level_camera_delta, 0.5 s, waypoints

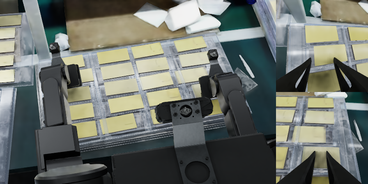R 220 1138 934, -14 77 62, 98 0 21, 29. L -224 1136 956, 7 81 59, 98 -18 13, 61. Camera 1170, 0 78 62, 100 0 0

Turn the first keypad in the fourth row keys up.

R502526486491500498501 L506510498499498500500
